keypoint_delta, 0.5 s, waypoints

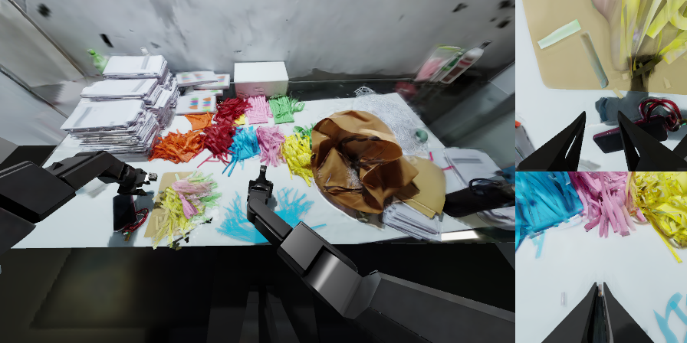R 23 625 295, 13 69 71, 98 0 -18, 9. L -497 597 247, 4 100 0, 13 0 -99, 50. Base. Camera 641, 0 87 49, 100 0 0

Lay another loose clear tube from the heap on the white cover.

R499495500493500500515498496 L500500500500500505501500496
